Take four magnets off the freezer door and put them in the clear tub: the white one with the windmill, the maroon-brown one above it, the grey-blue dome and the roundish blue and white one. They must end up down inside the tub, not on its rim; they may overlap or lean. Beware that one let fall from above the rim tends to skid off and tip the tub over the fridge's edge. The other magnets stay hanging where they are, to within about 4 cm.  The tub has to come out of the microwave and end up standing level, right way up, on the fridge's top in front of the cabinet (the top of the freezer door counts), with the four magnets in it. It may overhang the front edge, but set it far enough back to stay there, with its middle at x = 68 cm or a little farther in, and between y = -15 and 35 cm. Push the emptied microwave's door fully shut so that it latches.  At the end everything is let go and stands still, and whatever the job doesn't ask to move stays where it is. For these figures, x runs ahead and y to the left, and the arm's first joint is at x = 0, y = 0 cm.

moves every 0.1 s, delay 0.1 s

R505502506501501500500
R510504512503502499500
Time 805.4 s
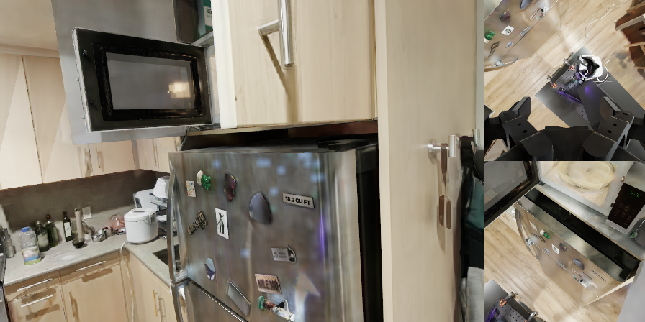C506 R432420372501600499496499400085

R524509530507505498494
R536514546511508496494
R550519565516511495488
R561523579519513494488
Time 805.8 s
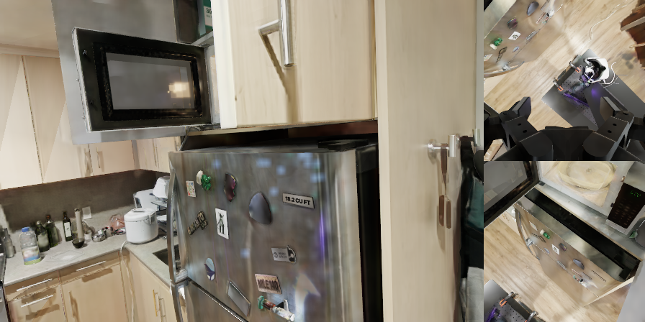C506 R439422380503600505491506401079

R568525589522515493488
R572527594523515493488
R574528597524516493488
R575528598524516493489
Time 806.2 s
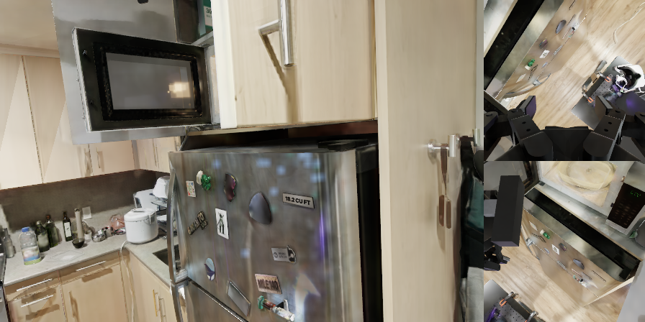C506 R455428401511597522480524405068

R575529598524516493488
R575529598524516493489
R575529598524516493488
R575529599524516493488
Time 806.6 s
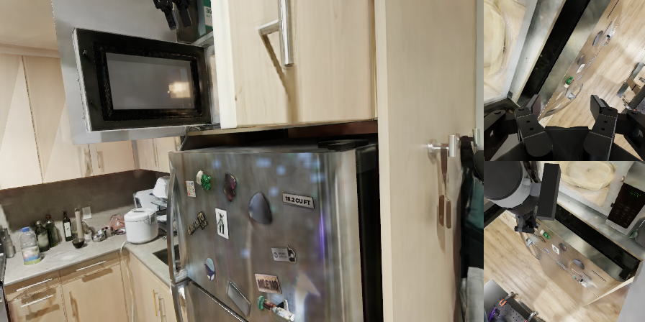C506 R474435424521590539469544416056

R574530598524516493488
R574531598523516493489
R567538591520513495492
R560545584516510496493
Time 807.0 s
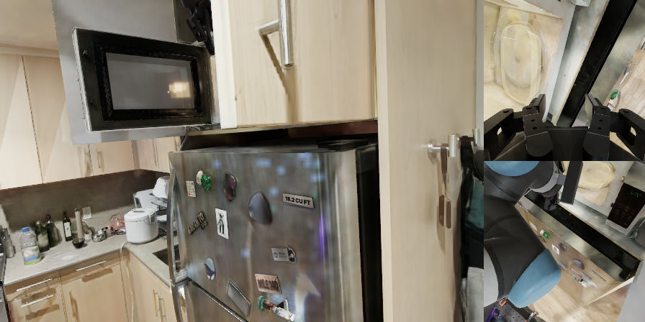C506 R492441448533579552462561430045

R545543566511507497500
R533540550506504499500
R520529532503502499500
R511519518
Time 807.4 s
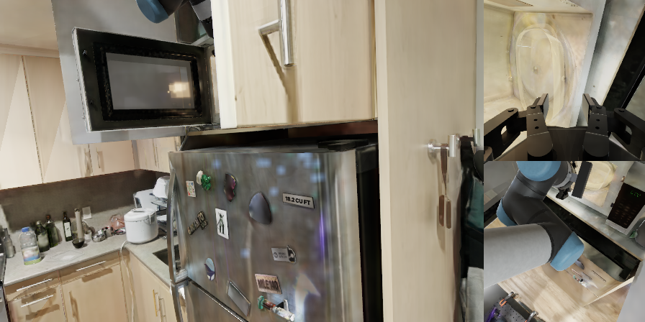C506 R503451463537574557460568438043

R505512510
R502507505
R500504502
R499503501
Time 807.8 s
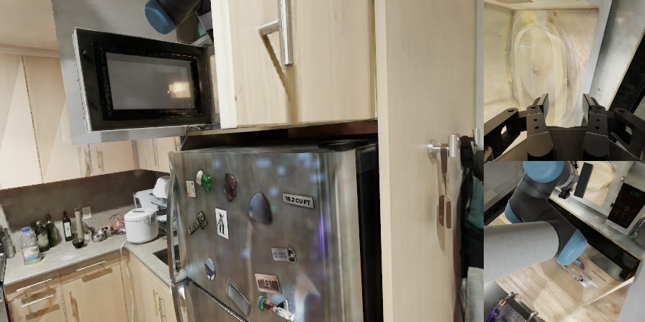C506 R505453465538573557460568439043

R499502501
hold
hold
hold
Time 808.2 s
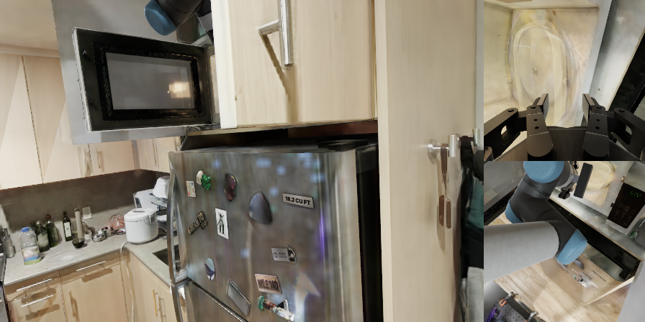C506 R504454466538573557460568439043

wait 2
R503503504
R506507509
R513516521
R519524531
R522530536
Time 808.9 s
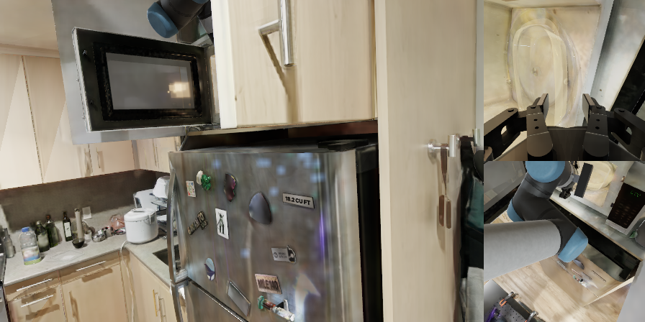C506 R506456469537573557460568439043

R523534537
R519530530
R515524523
R510516514500499500460
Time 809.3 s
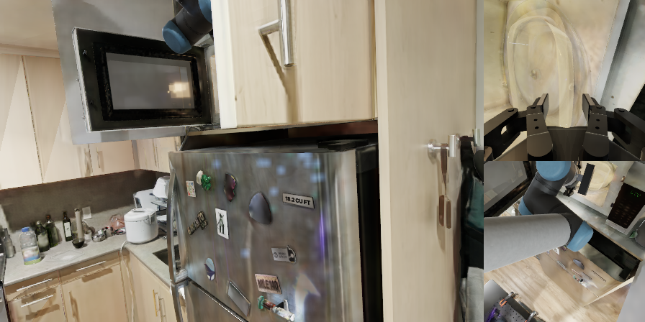C506 R511464477537573557460568439043

R506510508500499500460
R503505504500499500460
R501503502
R500501501500500500472
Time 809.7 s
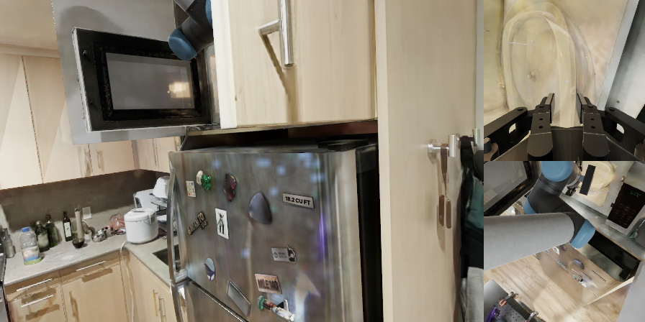C506 R513466479537573557460568438014

R500501501500500500486
R500500500500500500487
R500500500500500500487
hold
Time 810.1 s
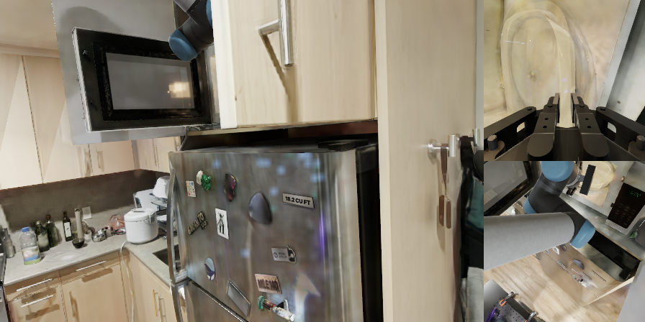C506 R513466479537573557460568438013

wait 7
R496494497
R493487495499500500490
R480486483499503500490
R467485472498505500490
R449489456499508500490
R435492443499511499490
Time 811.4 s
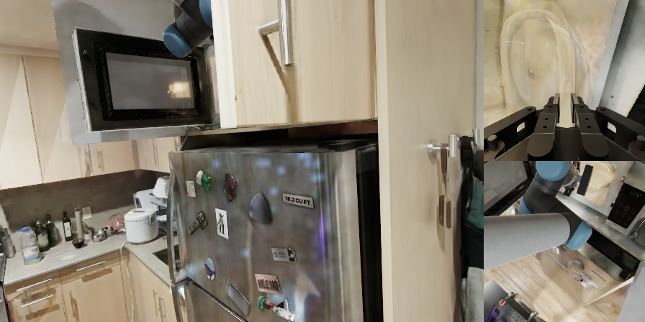C506 R507464475538574555458567438013

R425495434500513499490
R419497429500514499490
R419500427500515499490
R420503427500515499490
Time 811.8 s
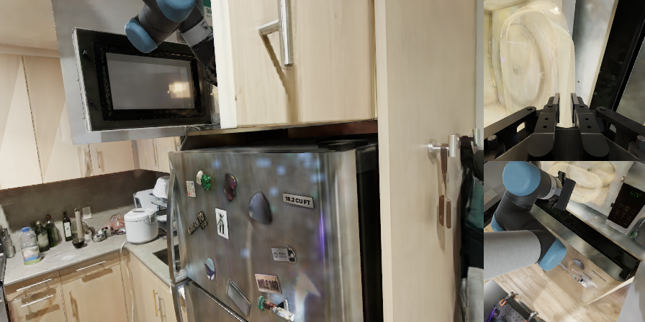C506 R489463459544575550452567443013

R437520432500514499490
R453535438501512499490
R476557448501510499490
R493573457501508500490
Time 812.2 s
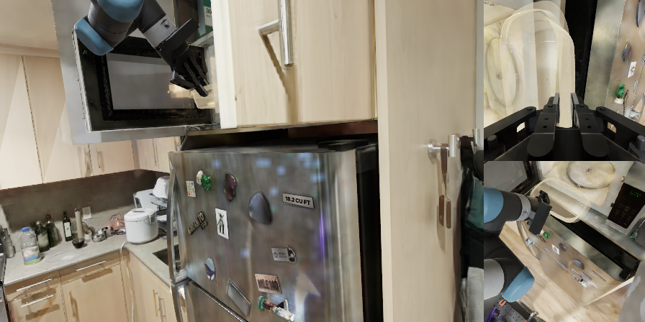C506 R475470443549574545447567448013

R502579470500506500490
R506581480500504500490
R507572490
R507563496
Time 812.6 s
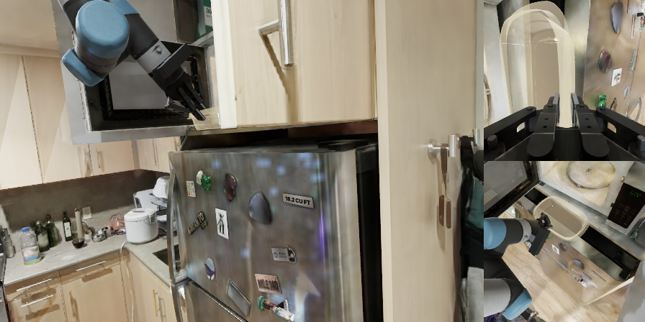C506 R475489436551574543444567451013

R507547500
R507534501
R505520501
R504511501
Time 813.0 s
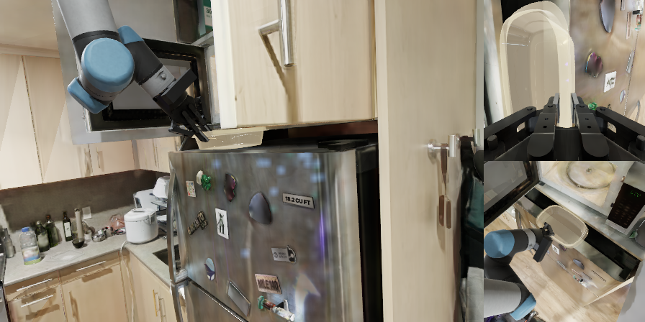C506 R476500436551574543444567451013

R503505500500501500529
R503502500500501500529
R503500500500501500529
R502500500500500500529
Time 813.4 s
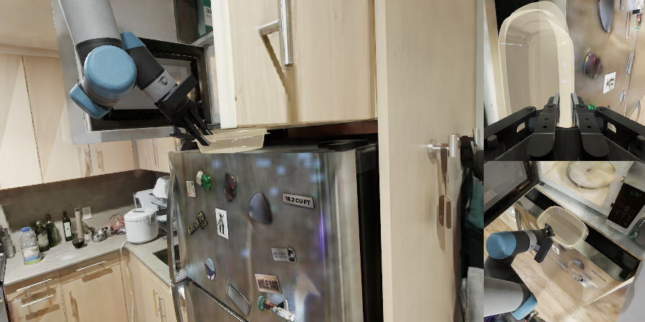C506 R477501436551574543444567451022

R502500500500500500520
R501500500500500500505
hold
hold
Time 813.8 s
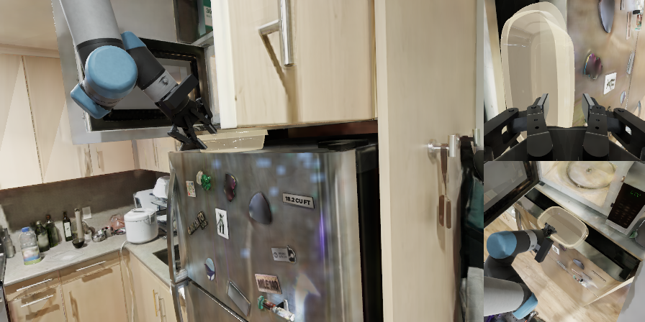C506 R477501436551574542444567451042

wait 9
R495497496
R490494492
R480488482500499498500
R472483474499498497500
R475492471497493489505
R481503470494488483505
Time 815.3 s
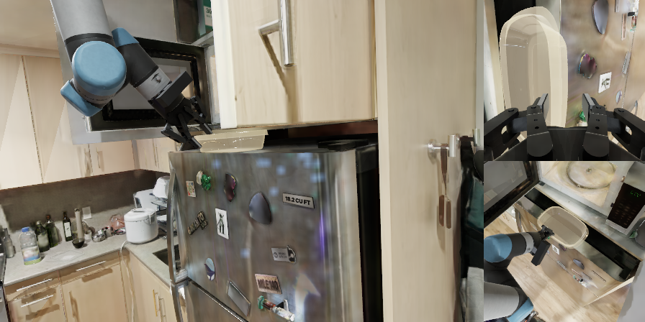C506 R472499432552574542445567450042

R492522470490480473512
R501537470486474465512
R509549470483471459514
R514556470480469454514
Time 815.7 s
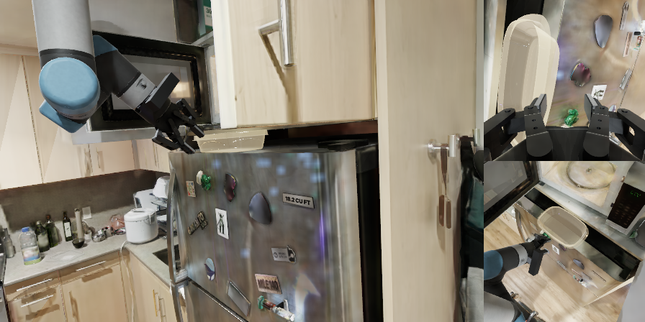C506 R471505425560565547471572437054

R520560470479470451514
R525562470478472449513
R532564471477476447513
R537564471477479446512
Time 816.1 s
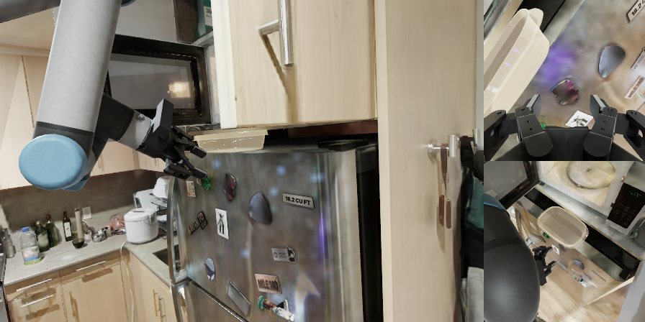C506 R477519418570546554517562424067

R542564472477483444512
R545564472477485443512
R544560474478487446511
R542557476480488449510
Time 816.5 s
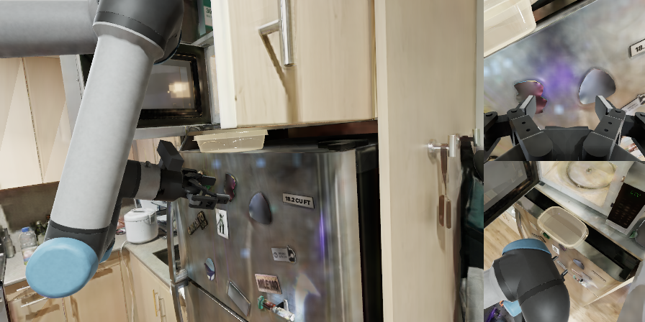C506 R488535412578521559552531420079

R533545481484491459506
R525535485487493468506
R516523490492496479500
R509513494495498488500
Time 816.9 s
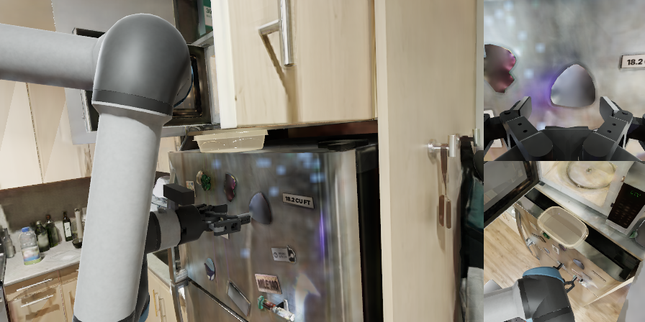C506 R496545407577503563563502423084

R504507497498499493500
R502503498499500497500
hold
hold
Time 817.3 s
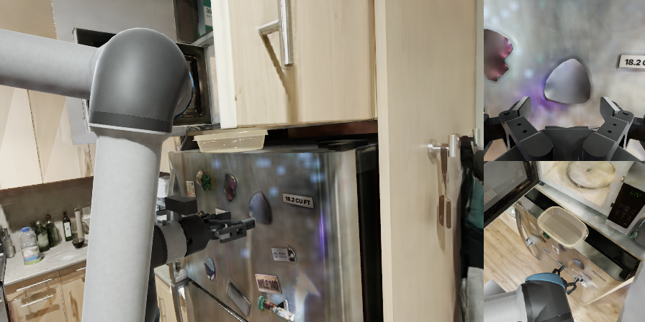C506 R497547407577500564564497423085

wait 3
R505499504
R511499508501500501500
R522498516
R532496523503499502500
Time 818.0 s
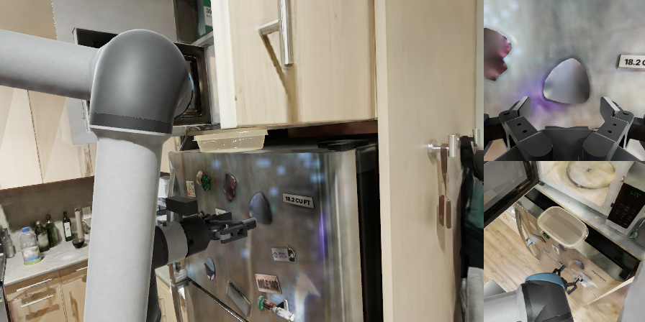C506 R498547407577500564563497423085

R533496525502499502500
R532496525
R523496519
R516497513
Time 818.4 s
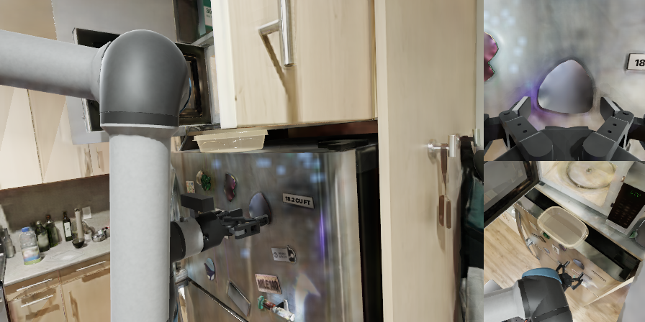C506 R506547413577501564564499423085

R509497508
R506497505
R503497503501500500489
R502497502501500500489
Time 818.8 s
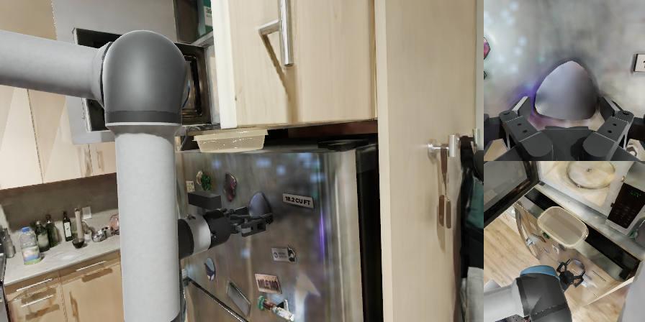C506 R508547414577501564564499423085

R501497501501500500460
R500498500500500500460
R499499500500500500460
R499499500500500500460
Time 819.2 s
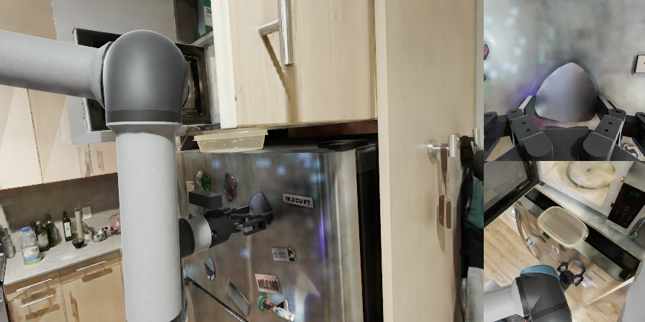C506 R508547414577500564564500423073

R498498499500500500460
R499498499
R499499499
R499499499
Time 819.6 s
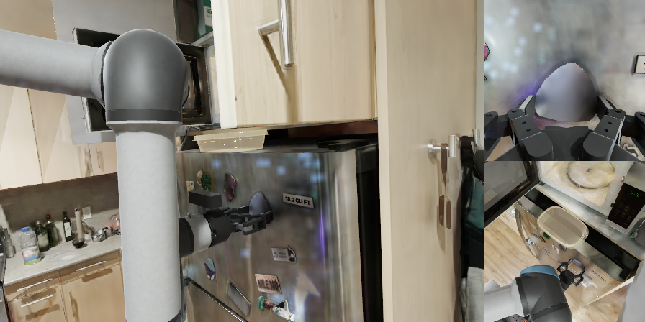C506 R508546414577501564564500423073

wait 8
R494500495
R488500490
R472493482497500503490
R458485476494500506490
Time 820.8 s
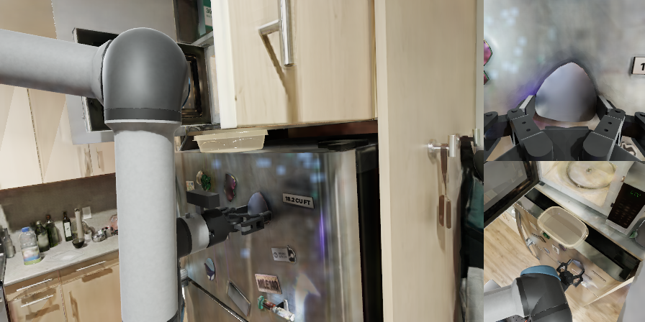C506 R506546413577501564564500423073

R447473475490500512490
R439462476487500516490
R441450487484500520490
R444440497482500522490
